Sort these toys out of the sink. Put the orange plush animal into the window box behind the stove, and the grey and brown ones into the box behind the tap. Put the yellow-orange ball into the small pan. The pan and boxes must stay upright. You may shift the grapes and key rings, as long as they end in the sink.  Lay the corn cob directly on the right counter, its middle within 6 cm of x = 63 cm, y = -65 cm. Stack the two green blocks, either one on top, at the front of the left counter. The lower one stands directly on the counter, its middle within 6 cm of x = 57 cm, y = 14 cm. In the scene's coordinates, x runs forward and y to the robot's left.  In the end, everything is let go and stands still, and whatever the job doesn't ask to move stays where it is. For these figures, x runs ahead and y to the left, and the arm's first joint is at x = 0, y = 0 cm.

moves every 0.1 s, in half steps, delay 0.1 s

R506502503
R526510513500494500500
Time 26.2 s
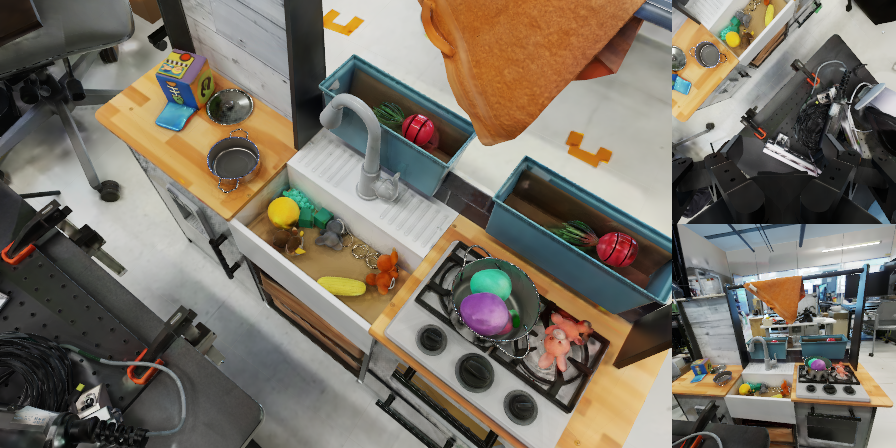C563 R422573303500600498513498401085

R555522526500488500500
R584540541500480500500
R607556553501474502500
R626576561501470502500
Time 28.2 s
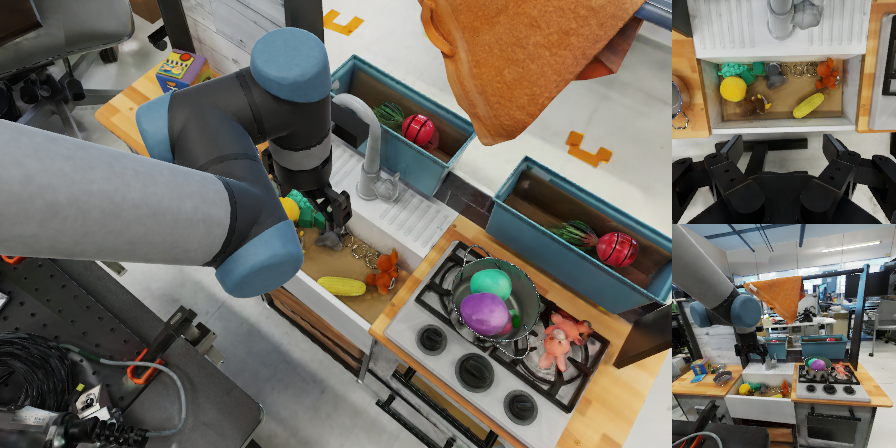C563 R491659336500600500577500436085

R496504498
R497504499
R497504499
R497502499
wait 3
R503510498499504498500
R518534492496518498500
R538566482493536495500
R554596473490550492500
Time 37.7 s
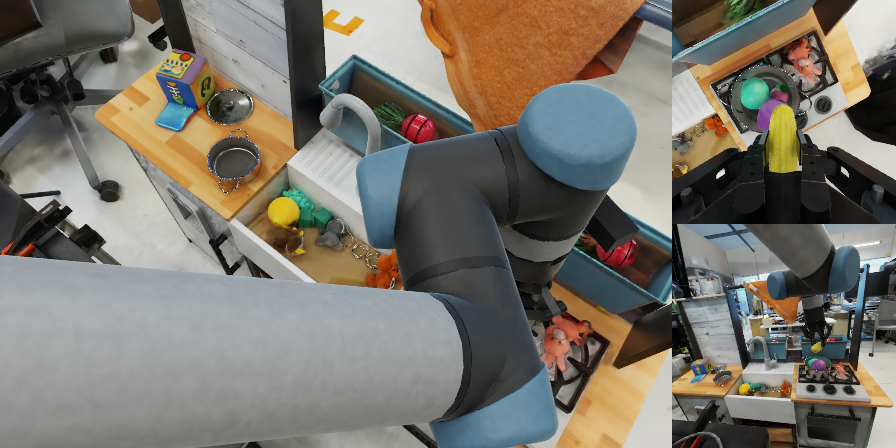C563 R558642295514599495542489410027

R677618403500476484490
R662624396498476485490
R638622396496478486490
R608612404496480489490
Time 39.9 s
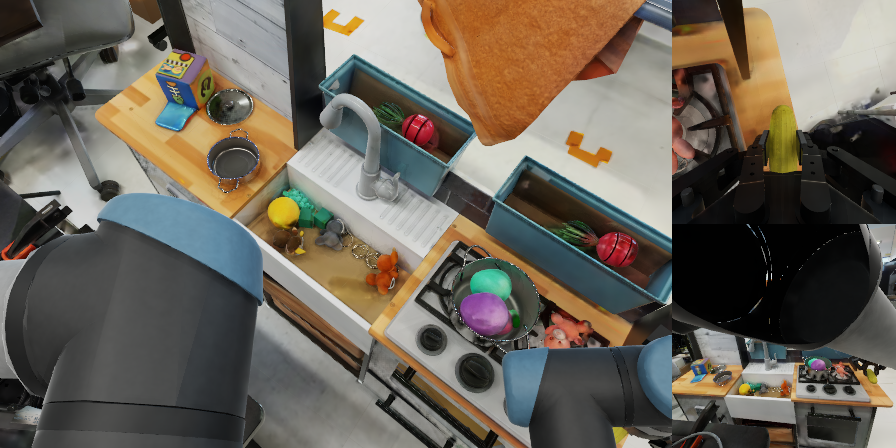C563 R603681265530595497560479422027

R503524501
R503520501
R503516501
R503516501
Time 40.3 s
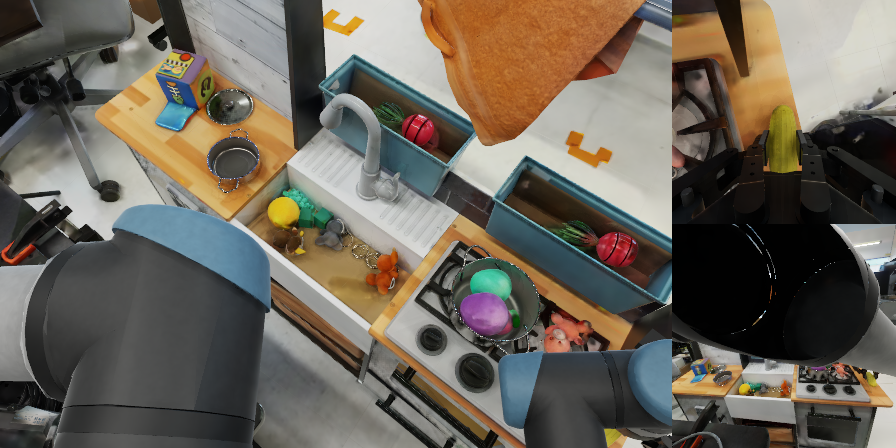C563 R603686265530595497560479422027

R503510501
R503506501
R500500500499500498516
R500500500499500498516
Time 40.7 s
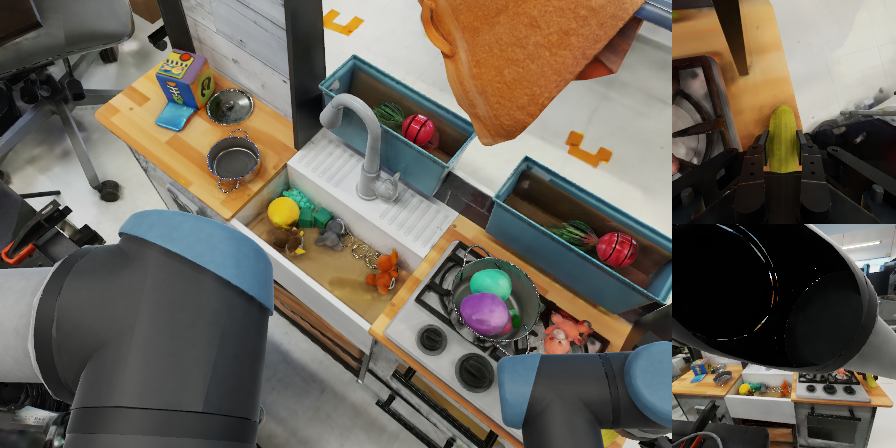C563 R603688265530595497560479422027

R500500500500500500516
R503496501500500500511
hold
hold
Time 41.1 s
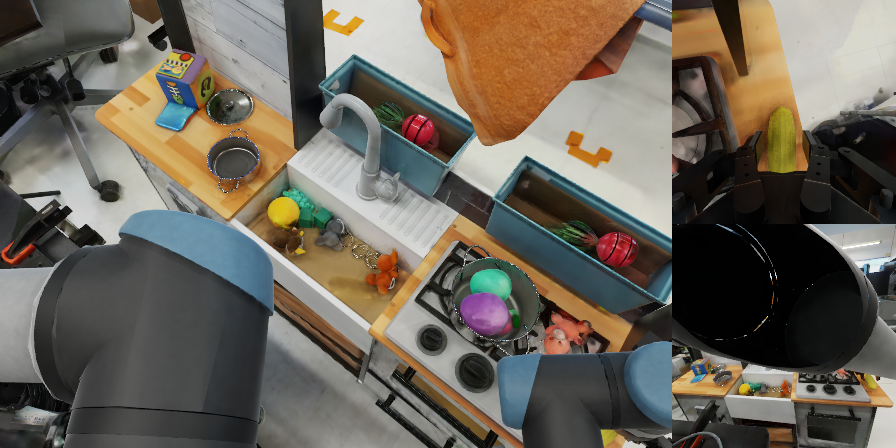C563 R603688265531595497559479423043

hold
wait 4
R497488502
R494476501501500497500
R494468501
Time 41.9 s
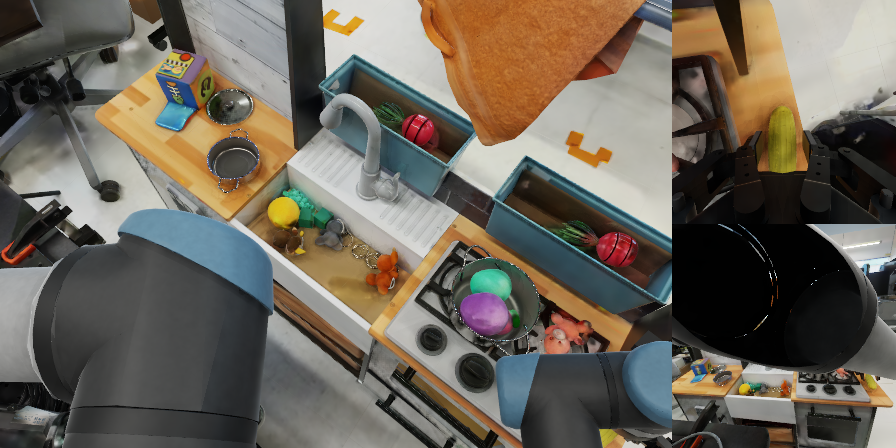C563 R603687265531595497559478423043

R495464503502500492500
R495462503505498488500
R495462503505498485500
R497466502505498481513
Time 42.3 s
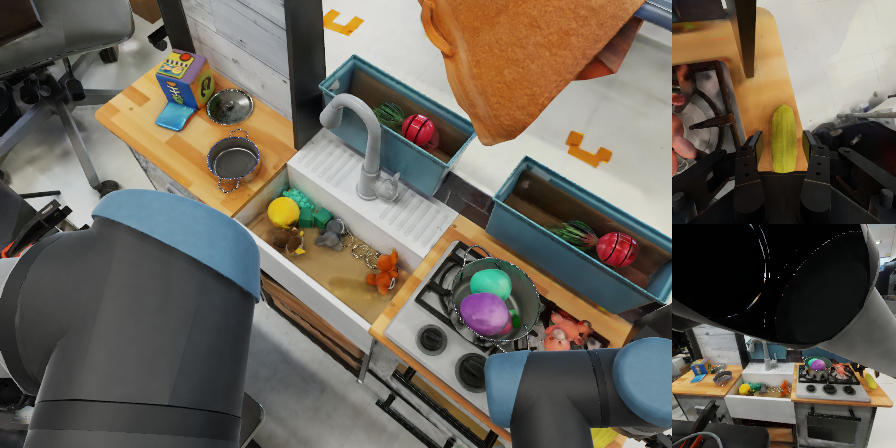C563 R601682265535594499559477423043

R497470502506498478513
R497472502507496473513
R498472504507494473500
R500478500505496481500
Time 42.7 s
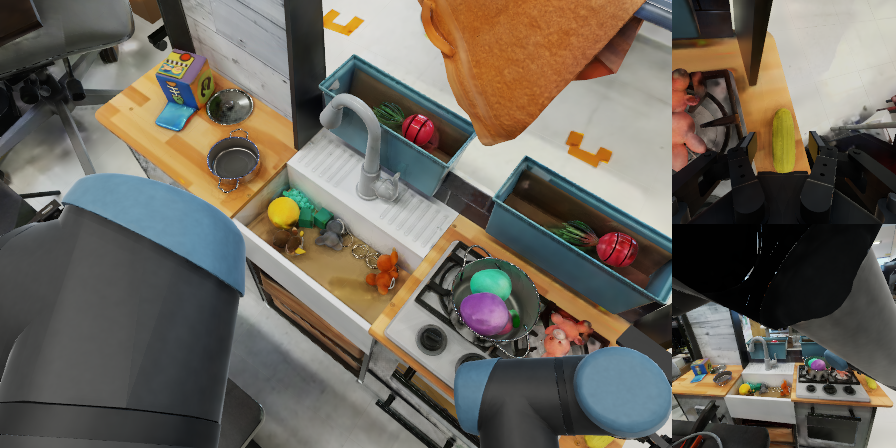C563 R600678266548588503557472423056

R502486499502498492500
R504490495
R503492498
R503492498
R503492498
R502494499
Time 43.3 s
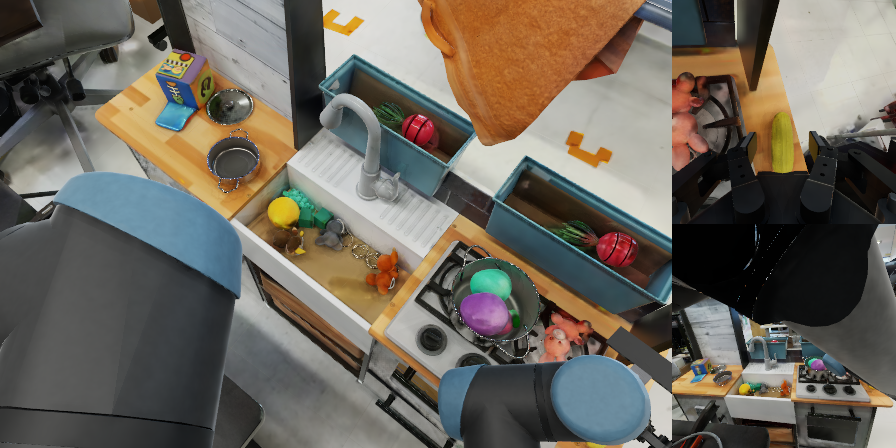C563 R600676266553585505556470423056

R502496499
hold
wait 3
R490486515
R466452557498496504500
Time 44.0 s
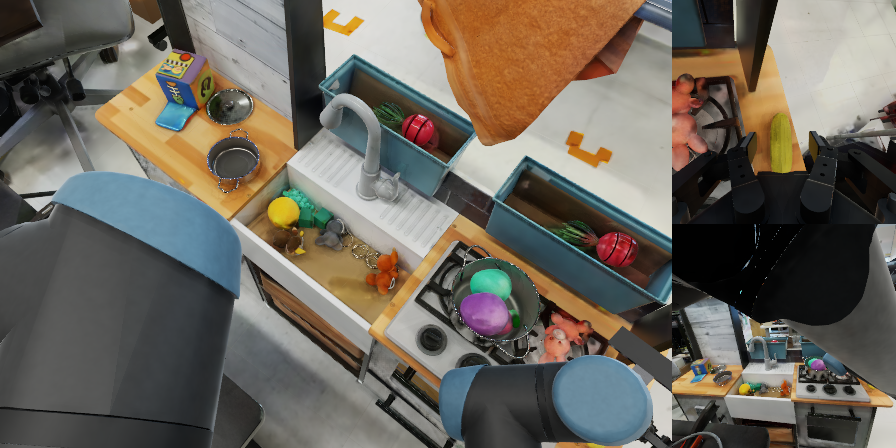C563 R600676266553585505556469423056

R425408613495492507500
R381372658492486510500
R340356675490484511500
R315358666489484509500
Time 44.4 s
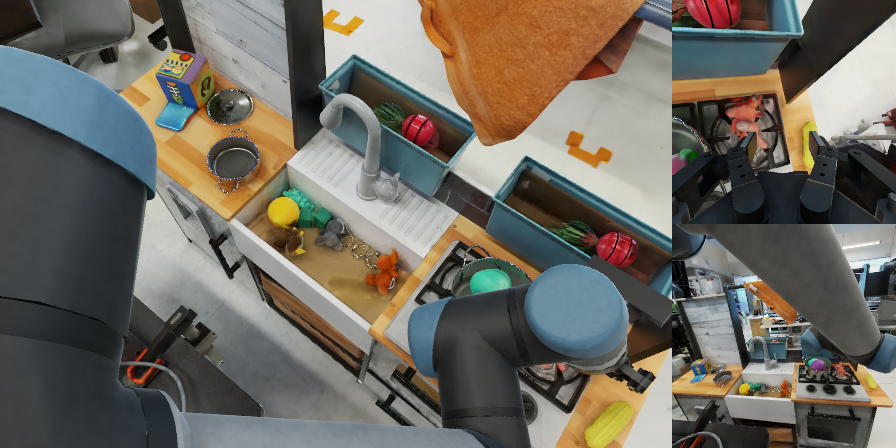C563 R585659287549587505562470428056

R308376643489484509500
R330406606490488506500
R382442564493492504500
R444476528
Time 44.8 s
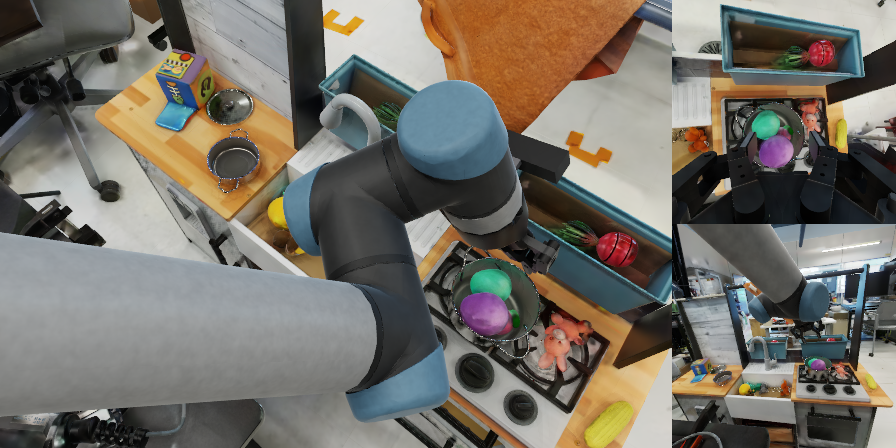C563 R556639309544590504569468435056

R483498507
R497504502
R497504502
R497504502
R497504502
R498504501
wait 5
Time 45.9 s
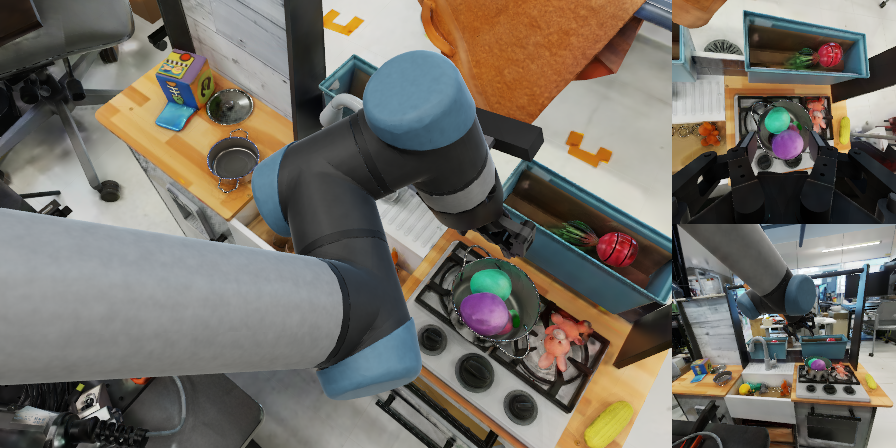C563 R549635313544590503570468437056

R490540518498496501500
R459632561493488504500
R412740607486480508500
R426688583488484507500
R399704580485482506500
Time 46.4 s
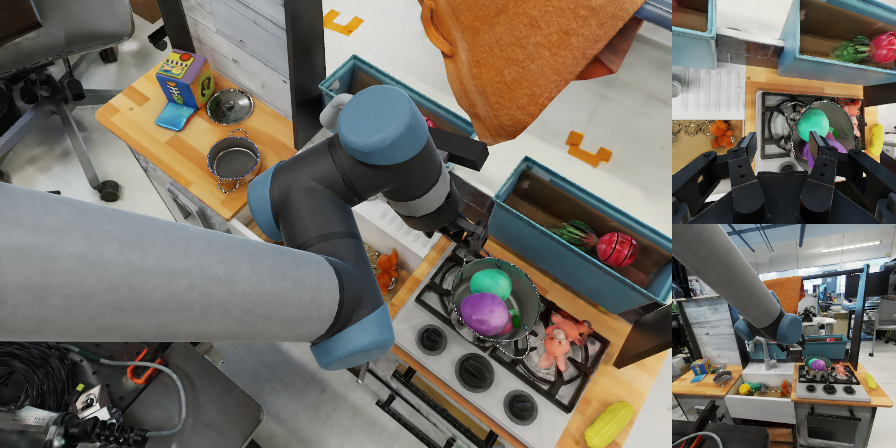C563 R541661324541591502576467444056

R384698568487482505500
R395674559489486504500
R436596528494492501500
R477532509
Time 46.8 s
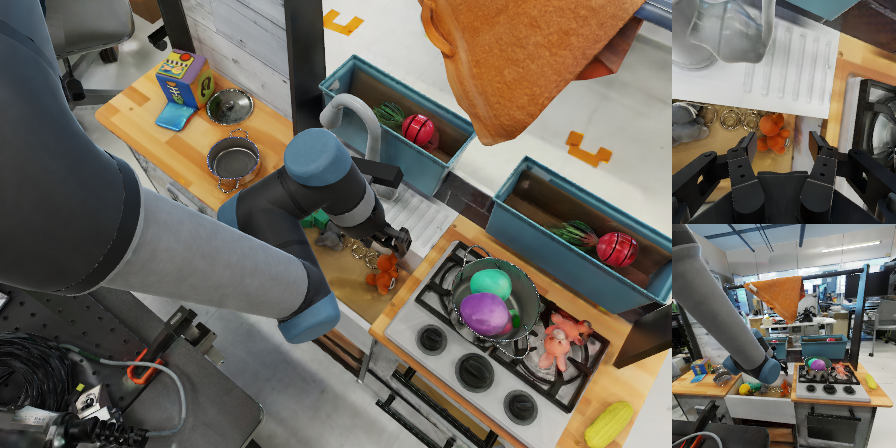C563 R523692335538592499581466453056

R483526507
hold
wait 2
R502510499493500492500
R502522499485502483500
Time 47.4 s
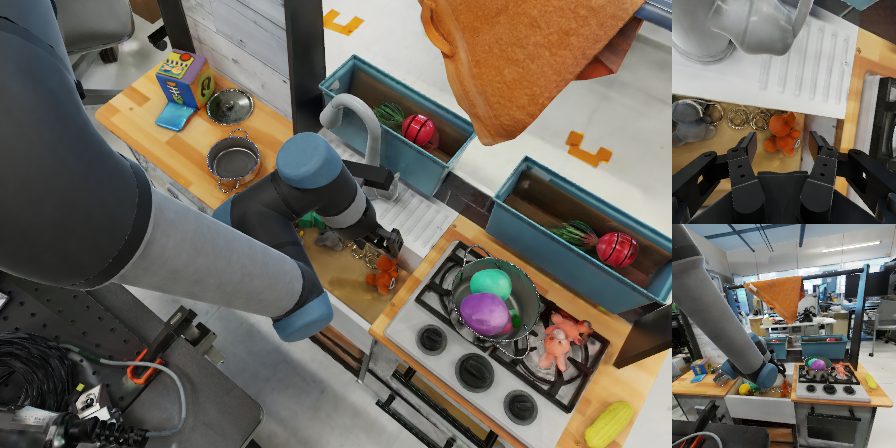C563 R521696336539592498582465455056

R503530501482502478500
R507530500487502482500
R511530498490500487500
R512528497492500491500
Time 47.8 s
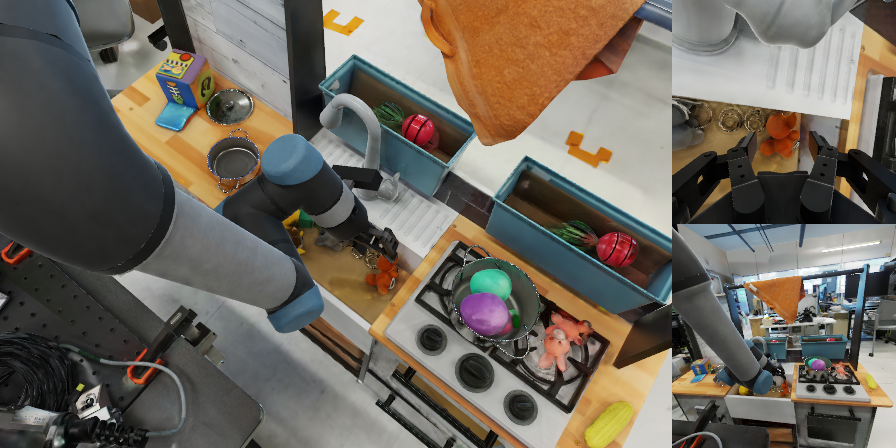C563 R521700336548587490577453457056

R515528498493500492500
R515528498496500493500
R515526498497500495500
R512520497
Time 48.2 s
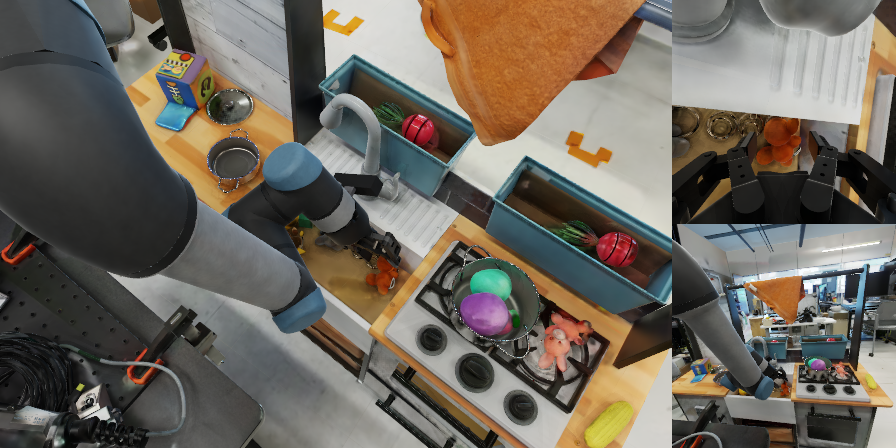C563 R524706336553584486574447459056

R511516498
R511514498
R511516498499500498500
R512514497
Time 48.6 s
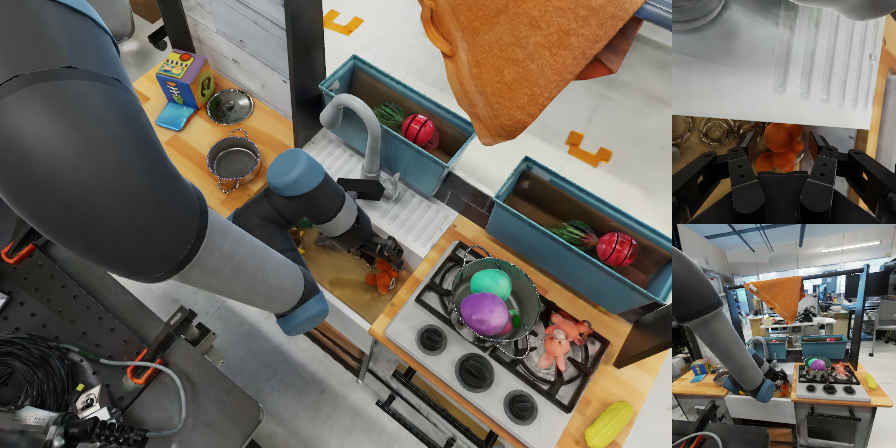C563 R525709335553583486574446460056

R510514497
R508508498
R503506498
R503502498500500500460
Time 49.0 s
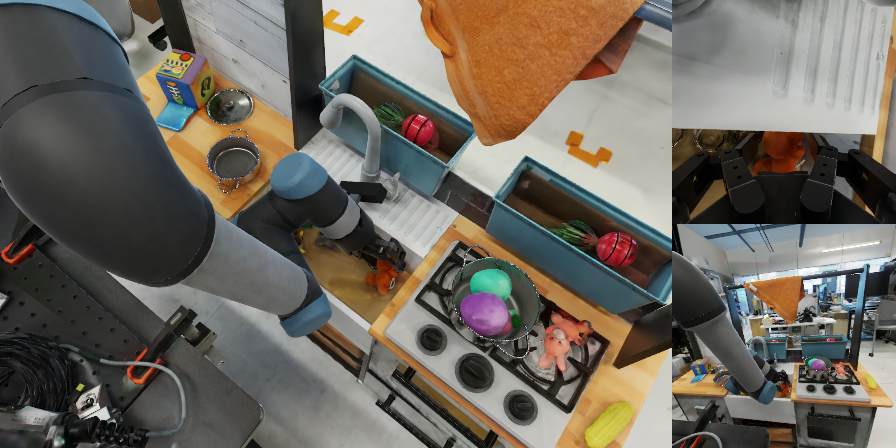C563 R527711335554583485573445460056

R501502497500500500460
R501502497500500500460
R501502497500500500460
R502502499500500500465
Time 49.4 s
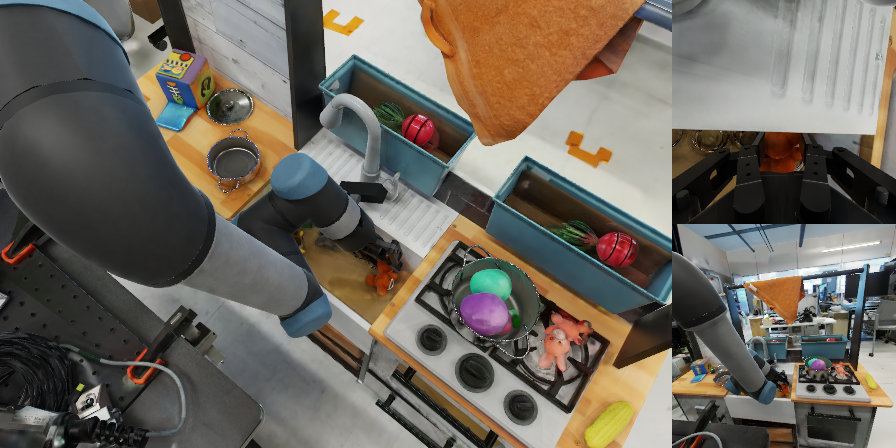C563 R527711335554583485573445460035

R502502499500500500466
R500502500500500500466
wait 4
R497496499
R496490500
R491478501501500502490
